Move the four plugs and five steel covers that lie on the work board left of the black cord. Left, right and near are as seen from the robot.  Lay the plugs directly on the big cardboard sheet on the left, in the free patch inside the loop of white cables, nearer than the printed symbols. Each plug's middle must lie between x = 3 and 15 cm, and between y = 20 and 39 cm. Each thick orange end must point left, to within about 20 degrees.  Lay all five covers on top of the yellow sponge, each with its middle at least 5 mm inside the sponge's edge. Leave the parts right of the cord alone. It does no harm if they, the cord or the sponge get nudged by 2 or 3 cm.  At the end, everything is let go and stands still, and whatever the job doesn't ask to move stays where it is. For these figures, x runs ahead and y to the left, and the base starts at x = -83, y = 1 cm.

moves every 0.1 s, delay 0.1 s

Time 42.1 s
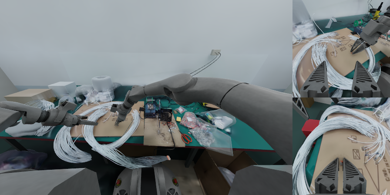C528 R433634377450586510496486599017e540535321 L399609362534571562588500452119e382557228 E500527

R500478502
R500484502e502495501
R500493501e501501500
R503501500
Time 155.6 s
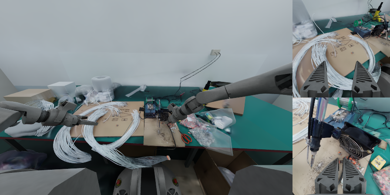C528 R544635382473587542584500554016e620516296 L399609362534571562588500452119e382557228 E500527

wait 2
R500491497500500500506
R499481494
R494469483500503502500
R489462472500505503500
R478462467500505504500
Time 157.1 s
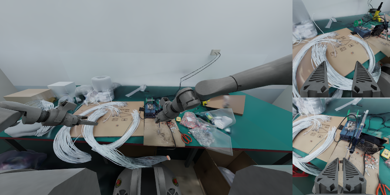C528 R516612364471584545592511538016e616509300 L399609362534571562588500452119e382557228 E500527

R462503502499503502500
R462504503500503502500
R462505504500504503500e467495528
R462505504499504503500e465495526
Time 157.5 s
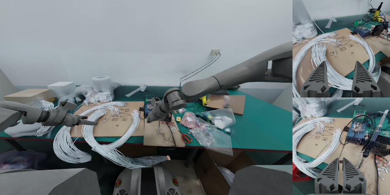C528 R502613364471584546593515533016e605509310 L399609362534571562588500452119e382557228 E500527

R461502506500503503500
R460503506500503503500
R462506505499503502500
R462506505499503502500e461500518
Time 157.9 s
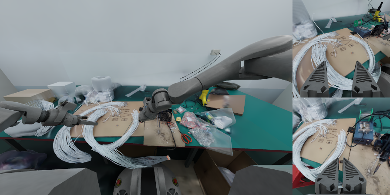C528 R487613366470583547594518529016e592509318 L399609362534571562588500452119e382557228 E500527

R462506505499503503500e461499515
R459503506500503503500
R459502507500503503500
R461507505499503503500
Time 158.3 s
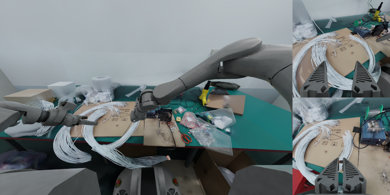C528 R472614368469582547595521524016e578511323 L399609362534571562588500452119e382557228 E500527

R462509504499504503500
R462509504499504503500
R461511504499503503500
R462513504499503503500
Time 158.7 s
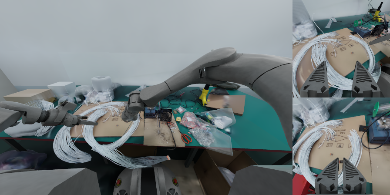C528 R458617371469582548595525519016e565517326 L399609362534571562588500452119e382557228 E500527

R463515503499504503500
R464518502499504503500
R465521502499503503500
R466523501499503503500
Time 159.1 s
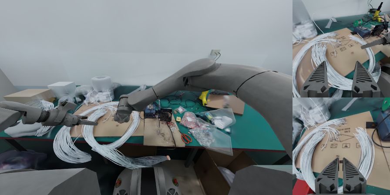C528 R445623373469581549595528514016e553526325 L399609362534571562588500452119e382557228 E500527

R473525500499502503500
R480527498
R489518499
R493510499e497517497
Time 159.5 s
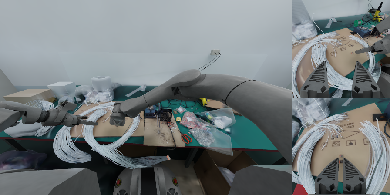C528 R438632373468581549595530512016e546534323 L399609362534571562588500452119e382557228 E500527

R496508500e500515497
R499510499
R499507500
R499505501
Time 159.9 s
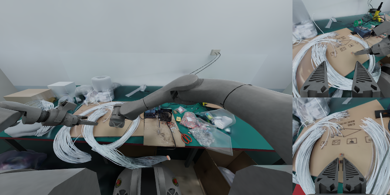C528 R438635372468581549595530512016e546537322 L399609362534571562588500452119e382557228 E500527

R498504500
R498502500500500501514
R497501501500500501508
R497500501
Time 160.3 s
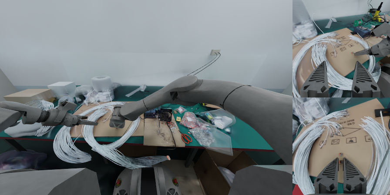C528 R438636372468581549595530512025e546538322 L399609362534571562588500452119e382557228 E500527

R497500501
R497500500
R498499500
R499497500
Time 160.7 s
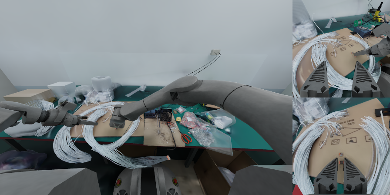C528 R438636372468581549594531512024e546538322 L399609362534571562588500452119e382557228 E500527

R499494500
R499489500
R500486501
R501482502
R502480501
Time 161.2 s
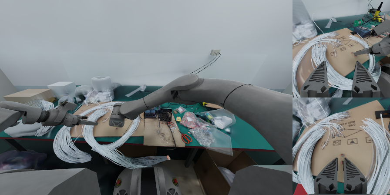C528 R437631372467581549594531512024e546536323 L399609362534571562588500452119e382557228 E500527

R502486500
R502494500
R502499500
hold
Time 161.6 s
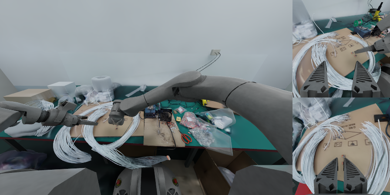C528 R437628373467581549594531512024e547534323 L399609362534571562588500452119e382557228 E500527

hold
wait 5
R504491498501499500500
R508482498
R520479499502497499495
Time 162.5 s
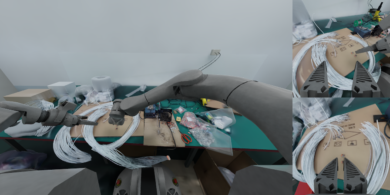C528 R438625371467581548594531513024e550531324 L399609362534571562588500452119e382557228 E500527

R530481499502495499495
R536483499503494498495
R536487499503493499500
R536490497503492499500
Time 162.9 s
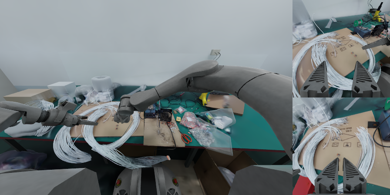C528 R451619369465581547593528522016e562523326 L399609362534571562588500452119e382557228 E500527

R537492497503493499500e536473496
R522493500502496499500e520478497
R521491501503496499500
R529495497503494499500
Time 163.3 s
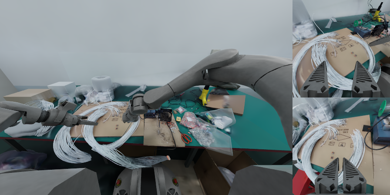C528 R462617368463580547592526530016e574515325 L399609362534571562588500452119e382557228 E500527

R536495495503492499500
R521494499502495500500
R522495499502496500500
R529496496503494499500
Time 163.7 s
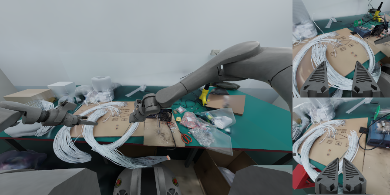C528 R473616366460579546590523538016e586510321 L399609362534571562588500452119e382557228 E500527

R536495495503493499500
R521494499502495500500
R522495499502496500500
R529496497503493499500
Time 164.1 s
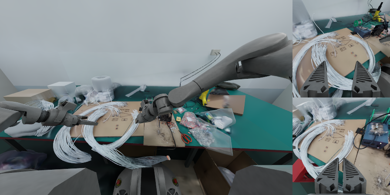C528 R485615365458578545587521545016e596506316 L399609362534571562588500452119e382557228 E500527

R535496495504493499500
R521494499503496500500
R521495498502496500500
R529496497503493499500
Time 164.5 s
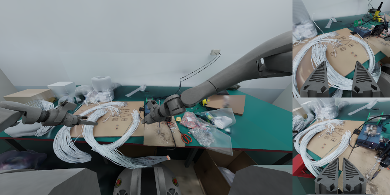C528 R496615363455578545583518552016e607503308 L399609362534571562588500452119e382557228 E500527

R535495497504492499500
R520494500503496500500
R521495500503496500500
R529497498503493499500
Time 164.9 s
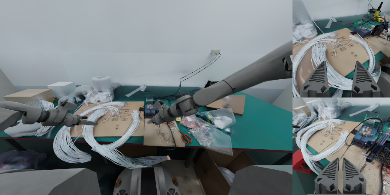C528 R507614362453576544579514560016e615501299 L399609362534571562588500452119e382557228 E500527

R536496498504492499500
R521494502503496500500
R522495506503496500500
R530499504504493499500e522521466
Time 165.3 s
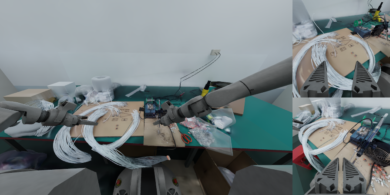C528 R518614361450576542573512567016e623503288 L399609362534571562588500452119e382557228 E500527

R538500506505492498500e525529458
R524500504503497500500
R522504511503496500500
R525509515504492499500
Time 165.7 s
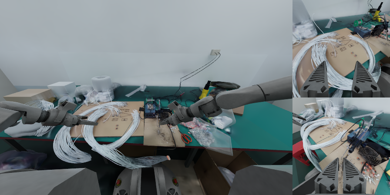C528 R528614363447574541567507574016e629510278 L399609362534571562588500452119e382557228 E500527

R532512520505492499500e506524487
R523515525505492499500e503526498
R517524526503493499500
R512529524503493499500
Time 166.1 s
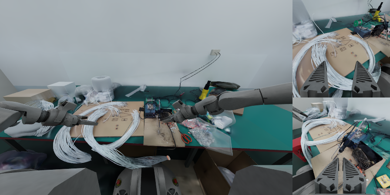C528 R537618374443571541558499581016e629515279 L399609362534571562588500452119e382557228 E500527

R507530523503493498500
R502529520502494498500
R499528516501494499500e490515523
R499524512500495499500e491515518
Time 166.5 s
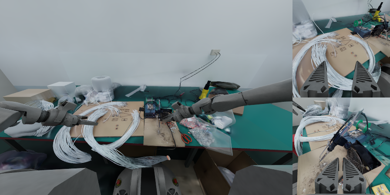C528 R538625385441570540552494586016e626518288 L399609362534571562588500452119e382557228 E500527

R501518503
R500516499
R499514502500498500500
R499515502
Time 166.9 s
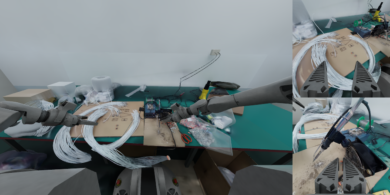C528 R538631388441570539550494586016e623522292 L399609362534571562588500452119e382557228 E500527

R499513500
R499511499500498500500
R499509500
R499508499
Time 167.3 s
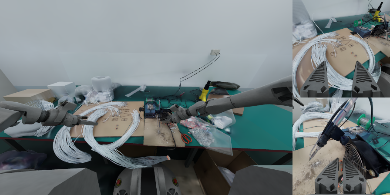C528 R538634389440570539549494587016e622524294 L399609362534571562588500452119e382557228 E500527

R499507498
R499507498
R499506498
R499506498
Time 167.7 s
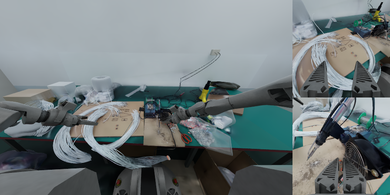C528 R538636389440570538549494587016e622525295 L399609362534571562588500452119e382557228 E500527

R500504498
R500504498
R500503498
R500503498
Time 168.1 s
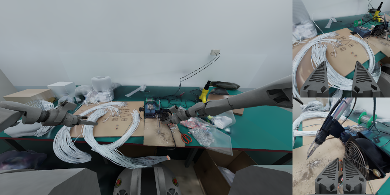C528 R538637389440570538549494587016e621525295 L399609362534571562588500452119e382557228 E500527

R500502498
R500502498
R499502498
R500502499
R500501499
hold
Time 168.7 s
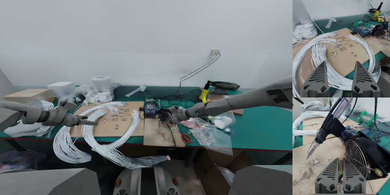C528 R538637389440570538548494587016e621526295 L399609362534571562588500452119e382557228 E500527

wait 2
R499500500501501500500
R498501501
R499502501
R500504500
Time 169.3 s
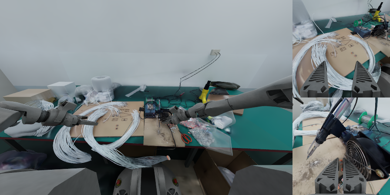C528 R537638389440570538549494587016e621526295 L399609362534571562588500452119e382557228 E500527

R500503501
R501503502
R501502502
R501501502
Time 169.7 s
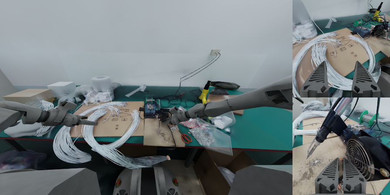C528 R537639388440570538549494587016e621526295 L399609362534571562588500452119e382557228 E500527

R501501502
R501501502
R501500502
R500500502
hold
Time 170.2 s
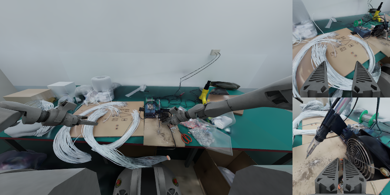C528 R537639389440570539549494587016e621527295 L399609362534571562588500452119e382557228 E500527

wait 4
R500501500
hold
hold
R500501500500501500495
R500501500500501500495
R500501499499500500495
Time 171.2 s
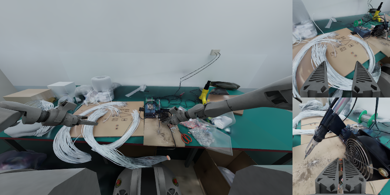C528 R538639389441570540549493587011e621527295 L399609362534571562588500452119e382557228 E500527

R500501498499500500495
R500501498499500500495
R500501499500500500495
R500500499500500500495
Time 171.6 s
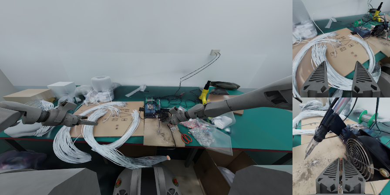C528 R538639389440570539549493587008e621527295 L399609362534571562588500452119e382557228 E500527

R500500499500500500495
R500498500500500500508
R500496500
R500494500
R501492501
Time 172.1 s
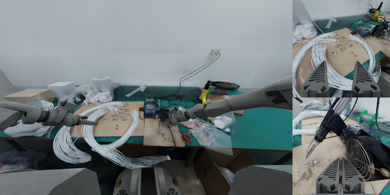C528 R537638389440570539549494587009e621526295 L399609362534571562588500452119e382557228 E500527

R501489501
R500486501
R499490501
R500495501
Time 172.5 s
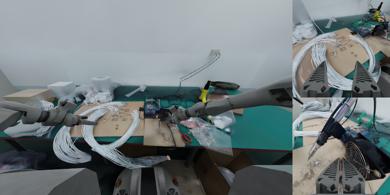C528 R537635389440570539549493587009e622524294 L399609362534571562588500452119e382557228 E500527

hold
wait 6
R500490497
R500481493
R500470480500498499500
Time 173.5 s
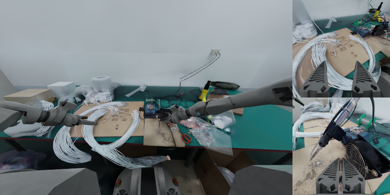C528 R538632387440570539550494587009e624522291 L399609362534571562588500452119e382557228 E500527

R501465468499497498500
R498465469500497499500
R495470474501497500500
R494476475501497499500
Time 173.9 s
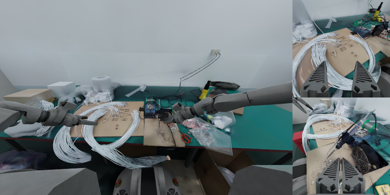C528 R537621373440572534546496589009e628517282 L399609362534571562588500452119e382557228 E500527

R485479479500496499500
R477480481500496499500e502499493
R476485481500496499500e501500497
R473491490499497499500
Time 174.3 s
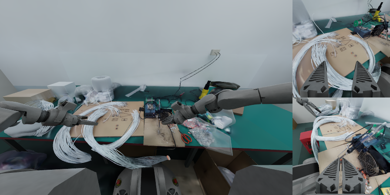C528 R530615363439573530541496591009e629515279 L399609362534571562588500452119e382557228 E500527

R468494499499497499500
R466501497499496498500
R465505498498495498506
R464505502498496499500
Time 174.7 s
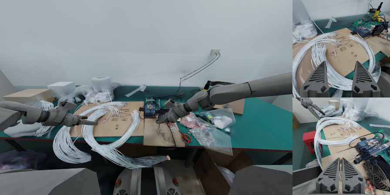C528 R516612362438574526536497593008e625511288 L399609362534571562588500452119e382557228 E500527

R466507505498497499500
R466507506498496499500
R465506508499496499500
R465506508499497499500
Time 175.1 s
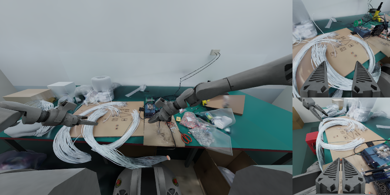C528 R502612365438575522532499595008e616509300 L399609362534571562588500452119e382557228 E500527

R465507508499497499500
R465507509499497499500
R466507509498497499500
R465507509498496499500
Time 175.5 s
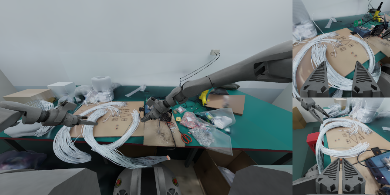C528 R488613368437576518528500596008e605509311 L399609362534571562588500452119e382557228 E500527

R464508508498496499500
R465509507499497499500
R465510507499497499500
R464510507498496500500
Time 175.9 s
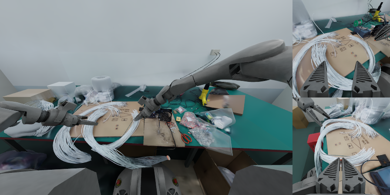C528 R474615372437576514524501597008e592512319 L399609362534571562588500452119e382557228 E500527

R465510507498496500500
R466513507498497499500
R465515507498497499500
R465516506499497500500
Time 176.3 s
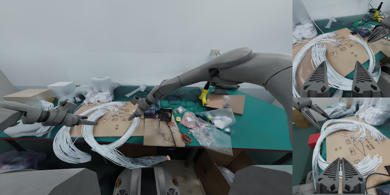C528 R461618375437577510519503598008e579517324 L399609362534571562588500452119e382557228 E500527

R466519506499497500500
R467522505498497500500
R469523505499497500500
R477527503
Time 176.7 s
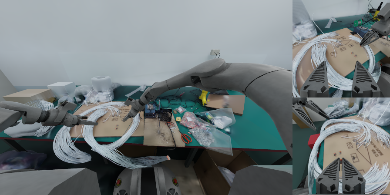C528 R449625378437577506516505599008e566525326 L399609362534571562588500452119e382557228 E500527

R483529501499498500500
R490519499
R496513499
R499510500
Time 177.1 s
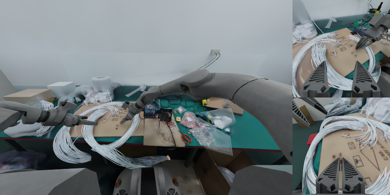C528 R445632379436577504514506599008e559533325 L399609362534571562588500452119e382557228 E500527

R500510500
R500508499
R500506499
R500505500
